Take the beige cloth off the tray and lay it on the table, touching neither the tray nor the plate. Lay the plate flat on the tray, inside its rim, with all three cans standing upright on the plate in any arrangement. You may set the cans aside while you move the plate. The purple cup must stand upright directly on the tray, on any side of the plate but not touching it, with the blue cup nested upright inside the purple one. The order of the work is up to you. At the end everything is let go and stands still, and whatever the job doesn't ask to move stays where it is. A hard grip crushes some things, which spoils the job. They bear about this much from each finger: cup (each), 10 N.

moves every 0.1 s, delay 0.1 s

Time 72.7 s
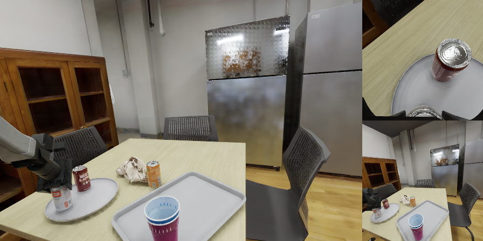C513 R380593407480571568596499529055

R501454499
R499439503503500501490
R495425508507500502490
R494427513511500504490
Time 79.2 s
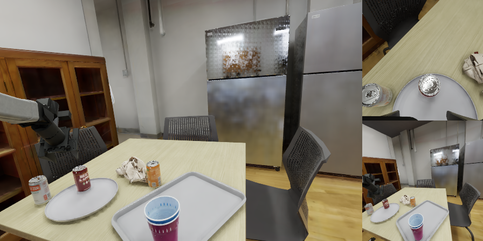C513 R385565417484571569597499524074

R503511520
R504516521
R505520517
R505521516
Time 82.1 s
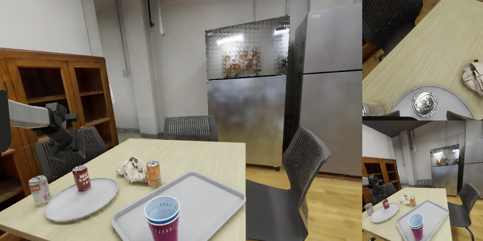C513 R385571428485568572598499522074

R500540508496500499500
R500532509
R500528511
R501524509
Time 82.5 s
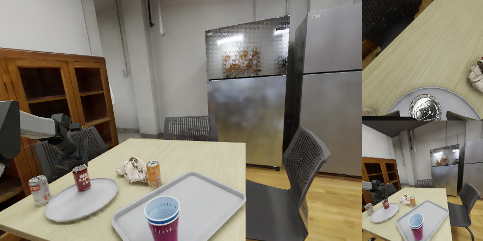C513 R384582431485570570598499522074

R501521507
R501517507
R500515507
R500515505
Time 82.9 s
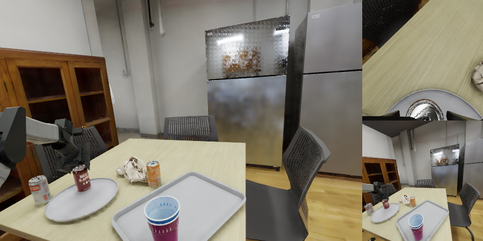C513 R384587434486570570598499521074

R501516505
R501514503
R501514503
R501514504
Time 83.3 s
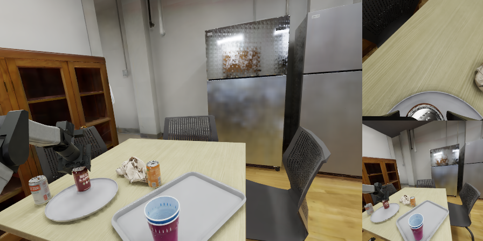C513 R384589435486570570598499521074

R501512504
R501511502
R502510500
R501508500
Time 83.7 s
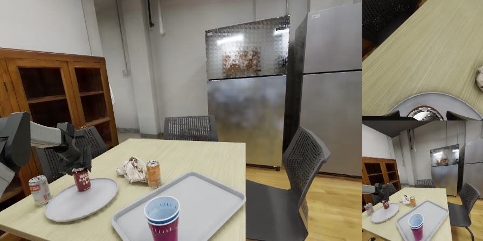C513 R383590436486570570598499521074

R502509500
R502509500
R501508500
R500506499
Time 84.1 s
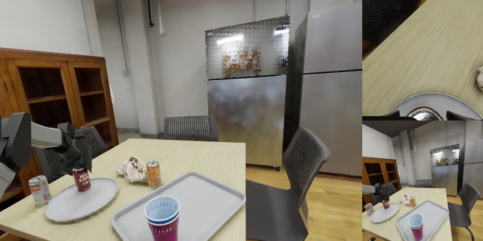C513 R384591436486570570598499521074

R499502499
hold
hold
R499499500500499501471
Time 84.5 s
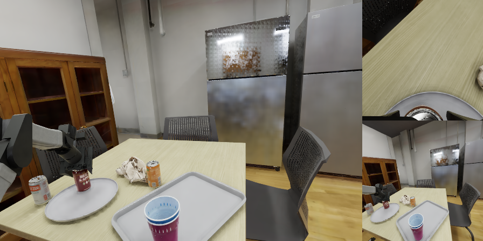C513 R384593436486570570598499521074

R499499500500499501471
R500499500500499500486
R501499500500500500491
R501499500500500500491
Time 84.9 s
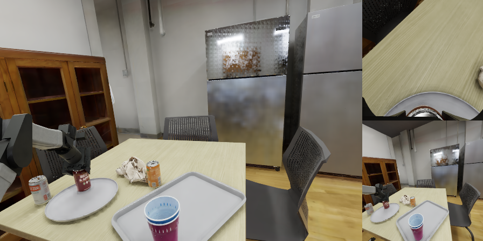C513 R384593436485570569598499521055

R501499500500500500491
R501492500
R501486500
R501466500
R499446502
R499430507506500501490
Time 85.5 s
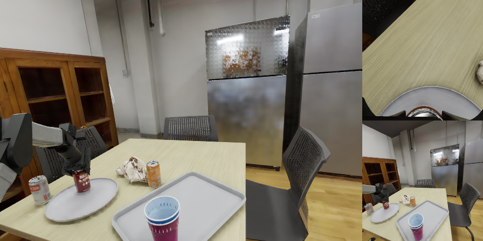C513 R385592433487575565598499521055

R498420511509500502490
R513434506509503502490
R527450501508506502490
R528464497506506501490
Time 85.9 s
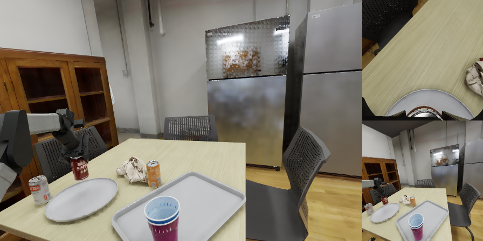C513 R386578434487574566598499520054

R533469493505507501490
R533469492507507502490
R536469489507508502490
R528467492507506501490
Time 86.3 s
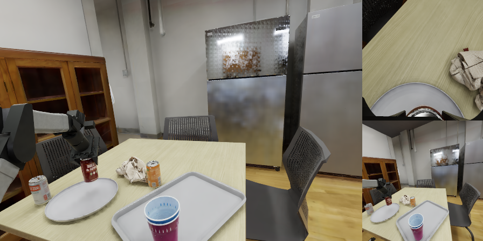C513 R398581432492575565599499513054

R529468493507507501490
R531470492508507501490
R536473489507508501490
R529472491506507501490
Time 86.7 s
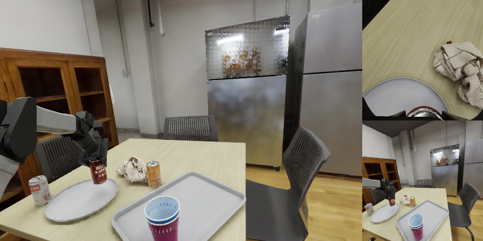C513 R409582429497575566600499506054

R531472492507508501490
R531473492508508500490
R535474490507508500490
R529473492506507500490
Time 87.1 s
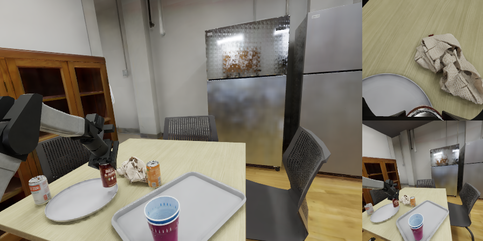C513 R421585426502575566600499499054

R532473493507508500490
R532474493507508500490
R536475491507508500490
R527473493507507500490
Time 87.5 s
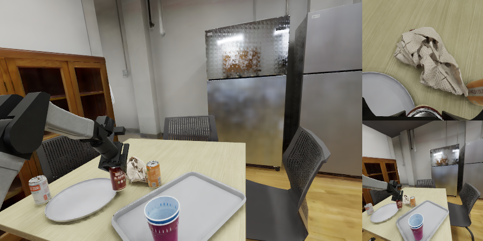C513 R432587423507575566600499491054

R526477493507506500490
R522479495507506499490
R518479495507505499490
R512484497506503499490
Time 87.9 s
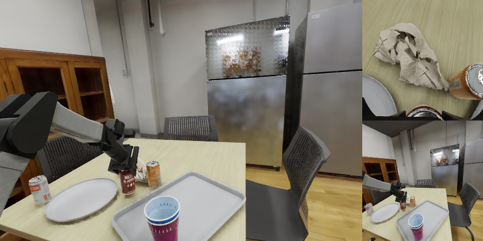C513 R442590421512575566599499484054

R506486499506502499490
R501488500506501499490
R498490500505501500490
R499492498504501500490
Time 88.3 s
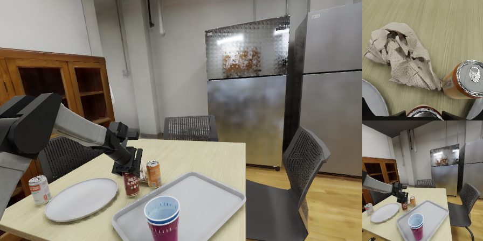C513 R445592420513573567598499482054

R499491499504501500490
R499493499503500500490
R499495499
R499497499
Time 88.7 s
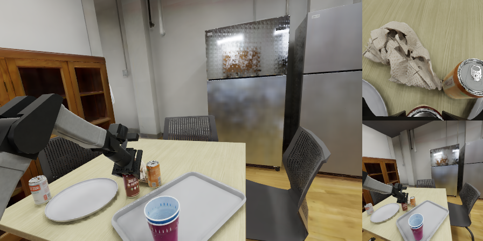C513 R445593421514572568598499482054

R499500498
R499500496
R499500496
R499499496
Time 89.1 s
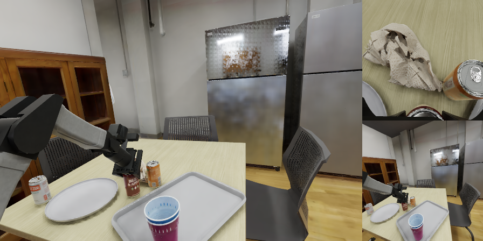C513 R445593421514571569598499481054

R499498497
R499498497
R499498497
R499498497
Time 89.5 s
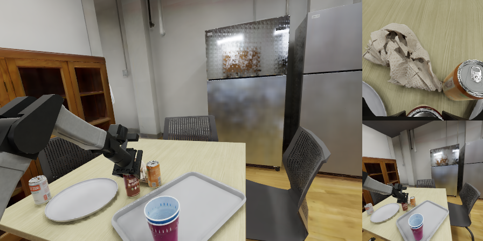C513 R445593421514571569598499481054

R499498496
R499498496
R499498496
R499498498
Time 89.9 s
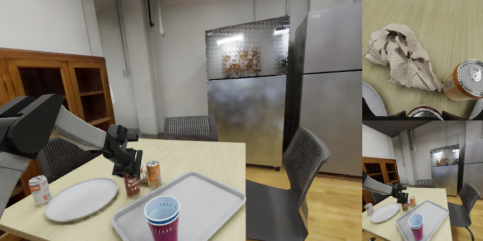C513 R445593421514570570598499481054

R499498499
R499498499
R499498499
R499498500
R499498501
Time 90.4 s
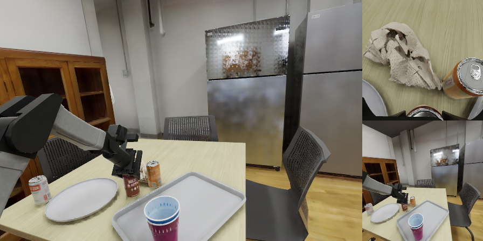C513 R445593420514571569598499481054

R499498501
R499498501501501500520
R499498501501501500520
R499498501501500500514
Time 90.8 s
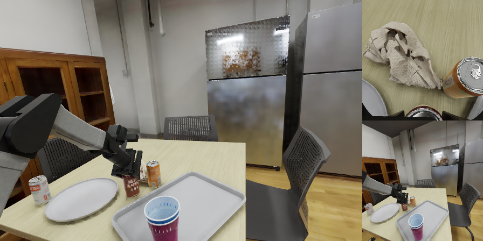C513 R445594420514571569598499481067

R500497502
R500497502
R499497502
R500497502
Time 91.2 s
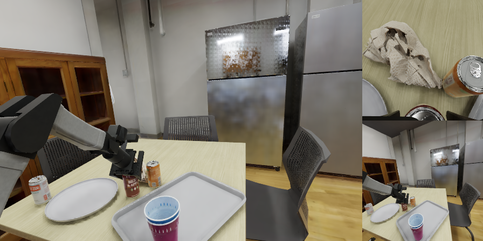C513 R445594420514571569598499481073

R500498502
R500493500
R499487498
R499468495
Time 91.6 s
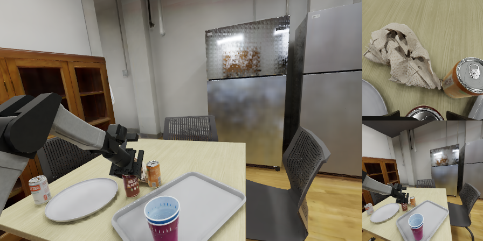C513 R445592420514571570598499481073

R499453492
R499439494
R500429499504500499500
R495438499505500499460
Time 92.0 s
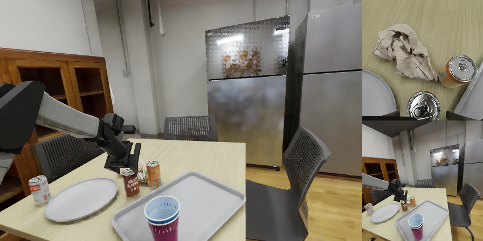C513 R444581414513574566598499481073

R490451497506499498460
R490473494503495495473
R488491494501490491494
R488507490498486486507
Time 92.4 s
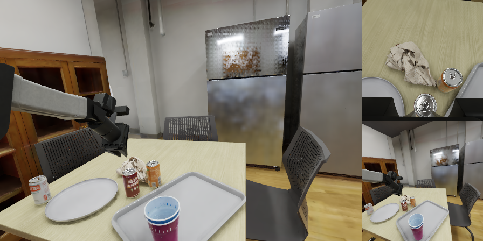C513 R442564413513568572599498483028

R488514488497482483500
R487515486497481481500
R486511486498480480500
R485511485499479480500
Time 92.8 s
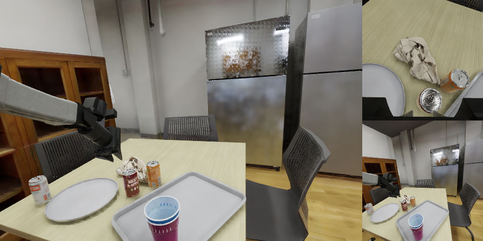C513 R436567409510567573599485500031

R485512485499479479500
R485514484498480479500
R484516484498480479500
R484516484498480479500
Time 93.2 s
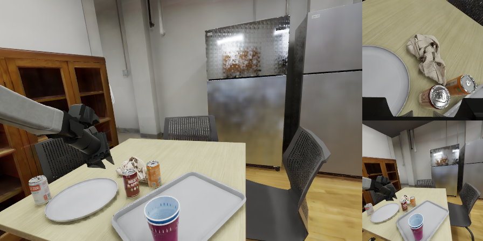C513 R430570404506565576592468521031

R485515484499480479500
R485514485499480479500
R485514485499480479500
R485515485499480479500
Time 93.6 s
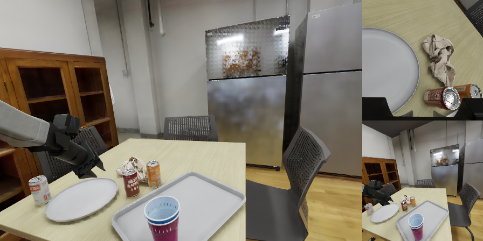C513 R423574399502564577579452539031

R485515484499480479500
R485515484499480478500
R484515485499479478500
R484515485499480479500
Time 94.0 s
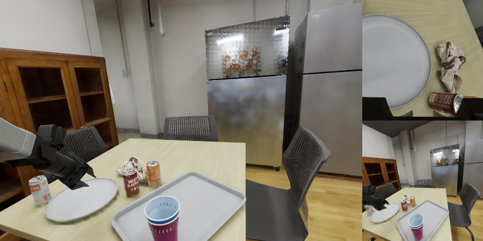C513 R416578393497564577559439553031

R484515485499480479500
R484514485500480479500
R484514485500480479500
R485514485500480479500
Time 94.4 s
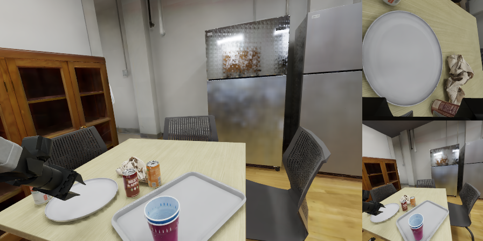C513 R410582388492565576535431563031

R485514486500480479500
R488513488500480479500
R490511490500481479500
R492512492501484482500
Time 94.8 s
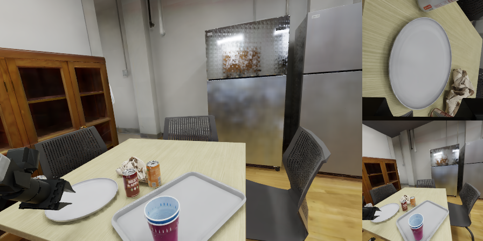C513 R404586383488567574508427568031

R491513493501487486500
R494519494500492490500
R497524495498496493500
R500528495496498494500
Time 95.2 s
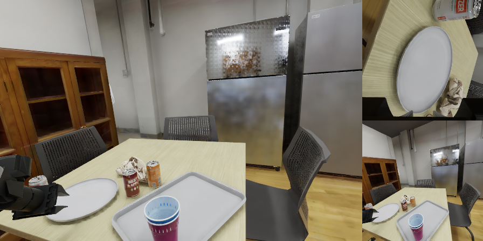C513 R401587382485564575493424564031

R502532494494499494500
R502531494495500495500
R502526495496500495500
R502526494495500495500
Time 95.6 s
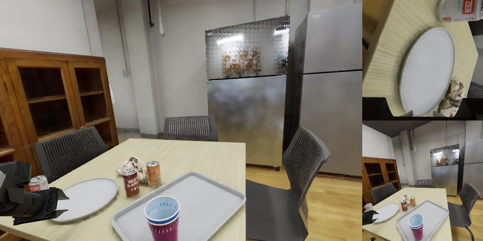C513 R400591382485564575491423564031

R502526494495500496500
R502526495495500496500
R503526495495500496500
R502523495495500496500
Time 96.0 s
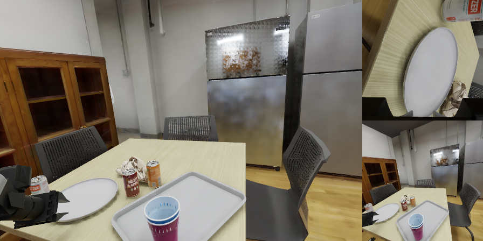C513 R400594381486564575491423564031

R503520495495500496500
R503518495495500496500
R502518495495500496500
R502518495495500496500
R502518495495500496500
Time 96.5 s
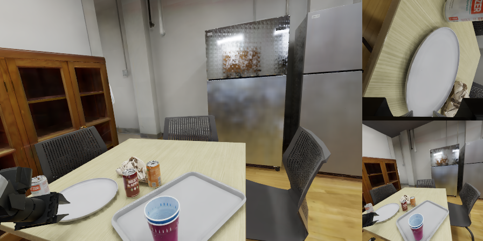C513 R400595381486565575490424564031

R502513497496500497500
R501506499
hold
hold
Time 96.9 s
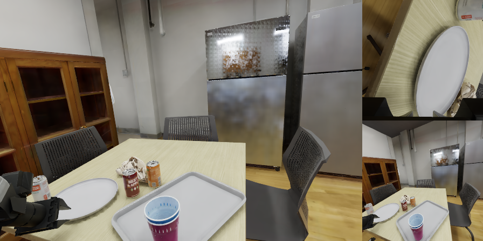C513 R401599380488568572489427567031

hold
R499499502
R499498502
R499498502
R499498502
R499498502
R499498502
R499498502
R499498502
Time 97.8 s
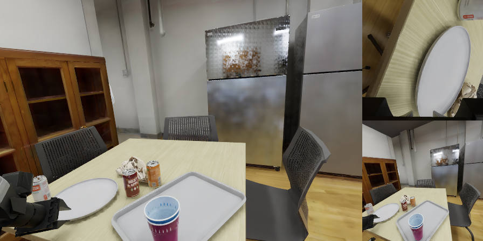C513 R401599380488569572488427568031

hold
hold
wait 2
R500506500
R500511500
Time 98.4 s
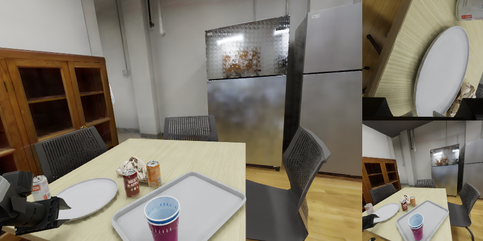C513 R401599380488568572488427567031

R500515503
R500514504
R500510504
R499504507
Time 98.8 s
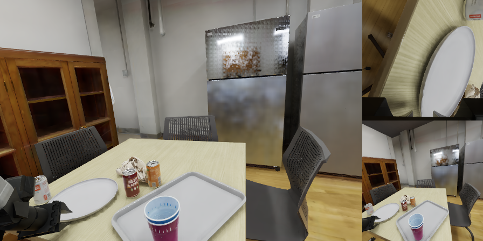C513 R400603381488569571488428568031

R499501509
R499501510
R499501507
R499502506
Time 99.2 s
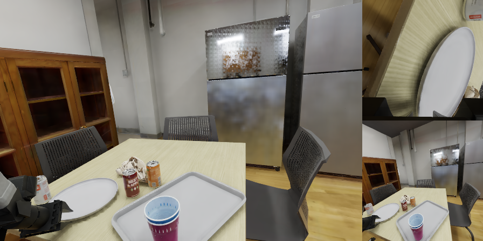C513 R400604383488569572488427568031

R499504506
R499503505
R500502503
hold
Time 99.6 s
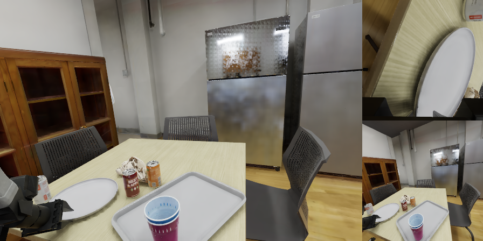C513 R399605385488569572488427567031

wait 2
R500506501
R500509501
R501509500
R501507499
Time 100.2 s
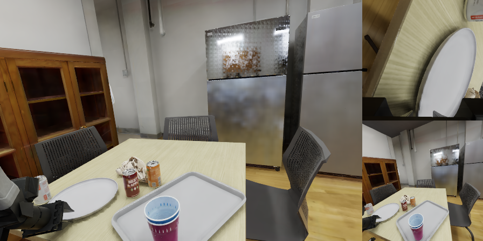C513 R399606385488568572488427567031

R502508499
R502510498499500500490
R502512498499500500490
R502512498499500500489
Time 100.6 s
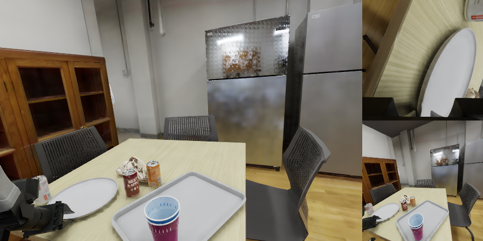C513 R399607386488567573488426566021

R502510499498500500494
R502511498497500500495
R502508499
R502508499498500500490
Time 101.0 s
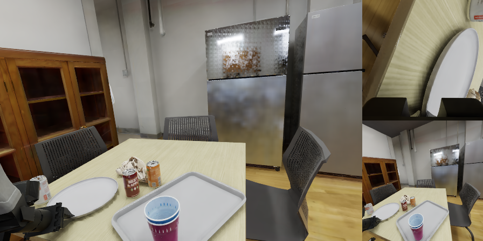C513 R399608386488567573487426566009

R502507499498500500490
R502506499498500501492
R502507498498500501492
R502506498498500500492
